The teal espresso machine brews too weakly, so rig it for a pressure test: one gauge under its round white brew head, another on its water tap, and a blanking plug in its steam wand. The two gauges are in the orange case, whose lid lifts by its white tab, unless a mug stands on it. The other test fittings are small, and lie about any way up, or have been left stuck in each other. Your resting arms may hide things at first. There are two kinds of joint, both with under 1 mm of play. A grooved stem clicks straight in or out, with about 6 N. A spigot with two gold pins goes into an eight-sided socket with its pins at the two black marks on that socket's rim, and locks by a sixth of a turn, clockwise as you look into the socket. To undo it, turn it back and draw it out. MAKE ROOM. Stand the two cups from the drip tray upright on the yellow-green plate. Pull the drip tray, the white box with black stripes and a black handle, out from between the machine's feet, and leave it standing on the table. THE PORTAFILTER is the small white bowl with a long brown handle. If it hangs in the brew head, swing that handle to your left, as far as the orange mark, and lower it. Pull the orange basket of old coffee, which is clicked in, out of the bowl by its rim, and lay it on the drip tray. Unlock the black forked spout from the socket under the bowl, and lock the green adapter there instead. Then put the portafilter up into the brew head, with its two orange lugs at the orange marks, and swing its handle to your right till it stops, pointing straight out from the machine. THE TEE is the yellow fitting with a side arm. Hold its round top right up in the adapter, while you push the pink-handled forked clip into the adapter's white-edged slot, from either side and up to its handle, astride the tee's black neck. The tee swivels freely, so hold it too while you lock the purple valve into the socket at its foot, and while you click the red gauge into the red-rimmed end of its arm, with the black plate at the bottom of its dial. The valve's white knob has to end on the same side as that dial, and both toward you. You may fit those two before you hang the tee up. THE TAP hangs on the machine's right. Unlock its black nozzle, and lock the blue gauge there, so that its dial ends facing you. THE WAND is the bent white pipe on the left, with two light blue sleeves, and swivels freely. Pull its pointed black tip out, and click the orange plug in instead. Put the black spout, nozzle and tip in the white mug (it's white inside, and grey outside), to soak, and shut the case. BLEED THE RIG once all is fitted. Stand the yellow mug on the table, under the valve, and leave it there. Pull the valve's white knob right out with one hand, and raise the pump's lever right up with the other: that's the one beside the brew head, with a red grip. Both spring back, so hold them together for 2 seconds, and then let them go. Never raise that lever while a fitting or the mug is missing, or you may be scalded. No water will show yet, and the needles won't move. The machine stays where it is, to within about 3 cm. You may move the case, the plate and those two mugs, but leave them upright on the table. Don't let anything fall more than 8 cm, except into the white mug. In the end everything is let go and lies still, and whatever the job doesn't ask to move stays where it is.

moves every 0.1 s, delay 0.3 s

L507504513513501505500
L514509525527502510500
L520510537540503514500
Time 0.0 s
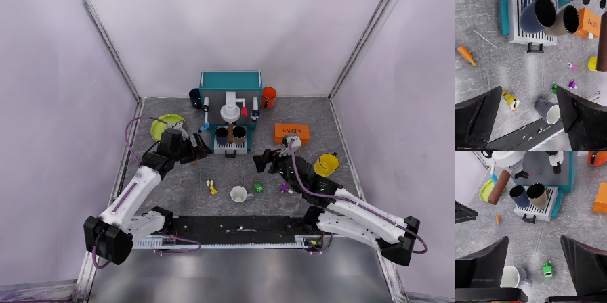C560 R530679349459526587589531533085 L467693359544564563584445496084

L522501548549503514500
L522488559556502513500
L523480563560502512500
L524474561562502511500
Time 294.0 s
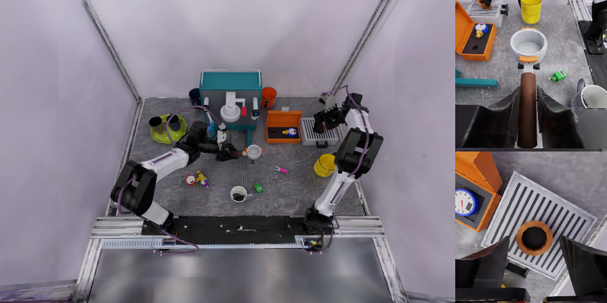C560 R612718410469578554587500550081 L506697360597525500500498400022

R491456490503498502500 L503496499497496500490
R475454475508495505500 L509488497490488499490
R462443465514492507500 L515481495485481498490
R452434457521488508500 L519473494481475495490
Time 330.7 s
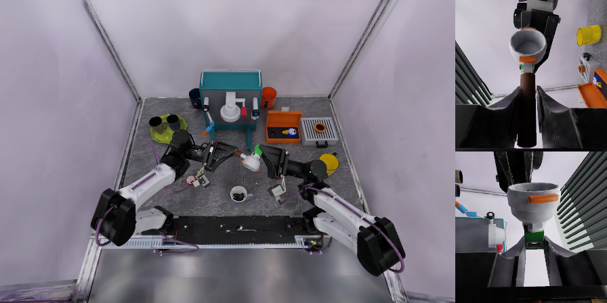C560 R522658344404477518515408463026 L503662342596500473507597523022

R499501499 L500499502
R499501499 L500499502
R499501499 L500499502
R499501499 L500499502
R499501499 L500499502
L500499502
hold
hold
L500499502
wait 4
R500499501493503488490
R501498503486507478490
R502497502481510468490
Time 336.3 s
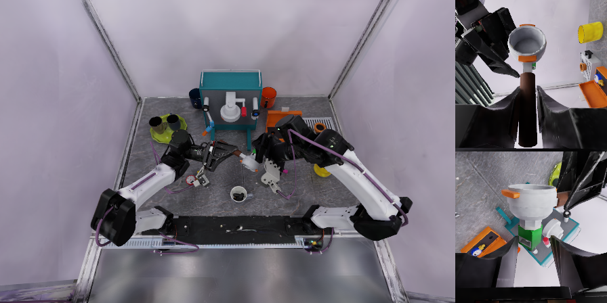C560 R521658343439576523428435523052 L502661343597499474507597524022

R501502500 L500499502
R501502500 L500498502
L501498501
L501498501
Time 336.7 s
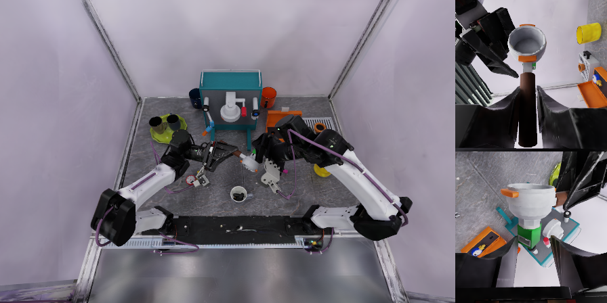C560 R521658343439576523428435523052 L502662343597500474506597523022

L501498501
hold
hold
hold
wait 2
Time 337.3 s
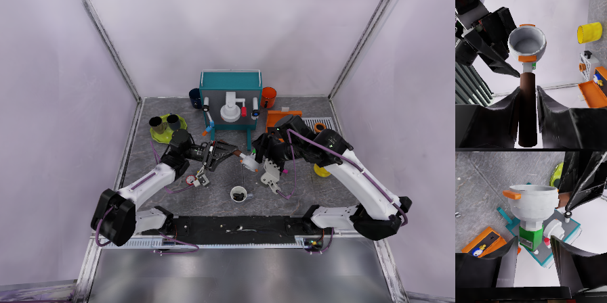C560 R521659343439576522427435524052 L503661343597500474507597524022

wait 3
R499500500504499506500
R499501500508499512500
R498499500511499518500
R495487500515497524500
R494486499515497524500 L499498499
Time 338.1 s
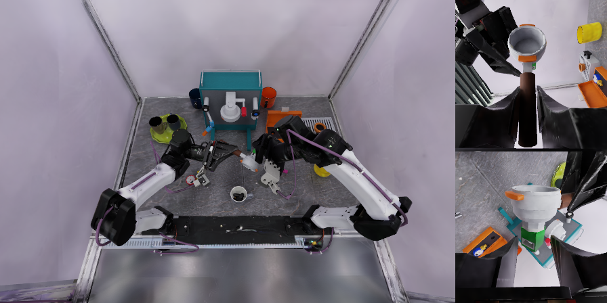C560 R522661343440577522427436524052 L503661343597500474507597523022

R493488500515497524500 L499498500
R492489500515496523500 L499498500
R492489500514496524500 L499498500
R493489499514496523500 L499498500
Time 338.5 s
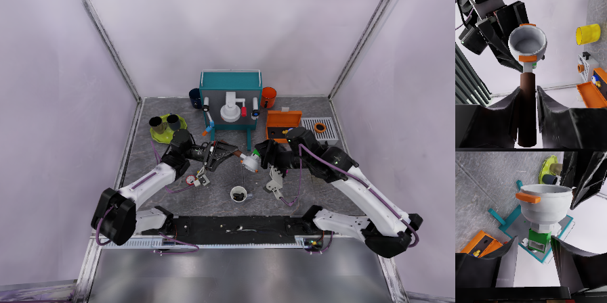C560 R523663343428562531439422516052 L503662343596500474506597522022

R493490499514496523500 L499498500
R494489499509497518500 L499498500
R494489499505497512500 L499498500
R494487498502497508500 L499498500
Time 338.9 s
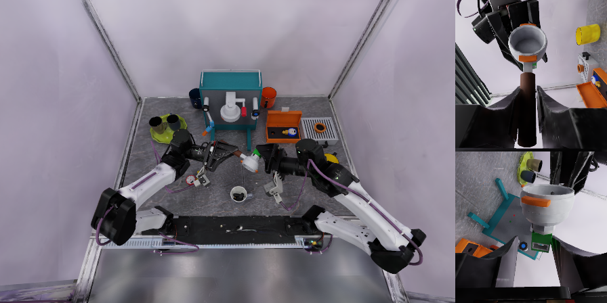C560 R523663343417542537456410502052 L503662343596500474506597522022

R494488499501498506500
R495489499501498506500
R495491499501498505500
R496492499501498504500
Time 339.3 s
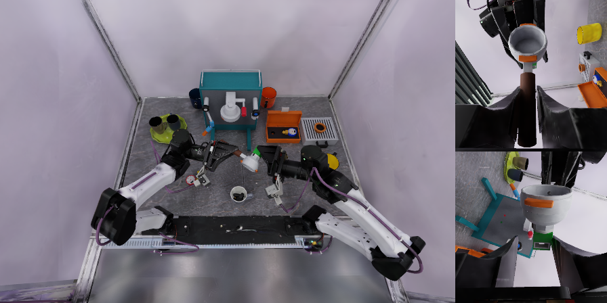C560 R523662342413532538464407496052 L503661343596500474507597523022

R497495499500499503500
R498497500
hold
hold
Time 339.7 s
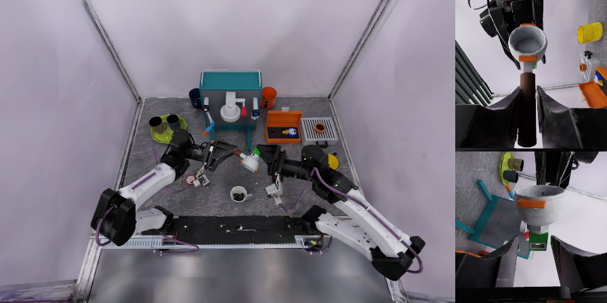C560 R522660342411528537468405495052 L503661343597499474507597524022

hold
hold
hold
R501501500500500499460
